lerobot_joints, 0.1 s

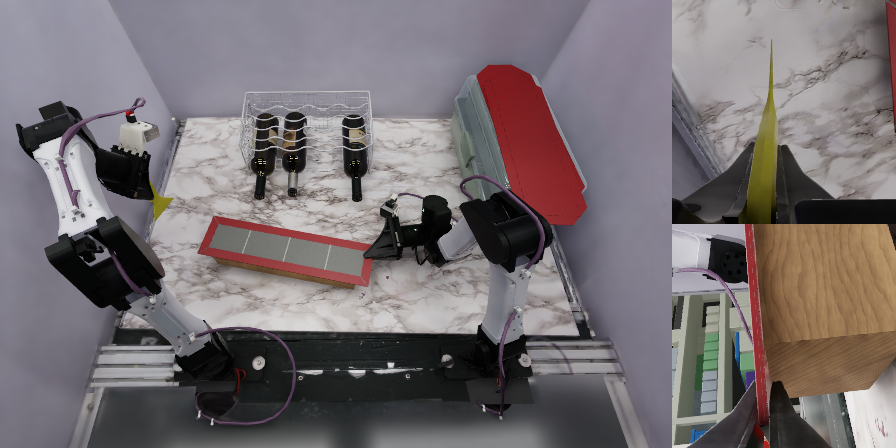R joints 18 119 37 63 -75 72, 247 -43 68, -7 99 -9, -2 -9 -100, 5. L joints 32 106 109 -78 27 51, 343 465 203, 42 -24 -88, -40 -92 7, 7. Camera -110 43 852, 49 -1 -87, -1 -100 0
{"right_j1.pos": 17.9, "right_j2.pos": 119.4, "right_j3.pos": 36.6, "right_j4.pos": 63.4, "right_j5.pos": -75.1, "right_j6.pos": 72.0, "right_grip.pos": 5, "left_j1.pos": 31.7, "left_j2.pos": 106.2, "left_j3.pos": 109.3, "left_j4.pos": -78.2, "left_j5.pos": 26.5, "left_j6.pos": 50.9, "left_grip.pos": 8}

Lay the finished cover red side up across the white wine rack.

{"right_j1.pos": 17.9, "right_j2.pos": 119.4, "right_j3.pos": 36.6, "right_j4.pos": 63.4, "right_j5.pos": -75.1, "right_j6.pos": 72.0, "right_grip.pos": 0, "left_j1.pos": 33.4, "left_j2.pos": 103.3, "left_j3.pos": 111.2, "left_j4.pos": -80.6, "left_j5.pos": 26.4, "left_j6.pos": 53.5, "left_grip.pos": 0}
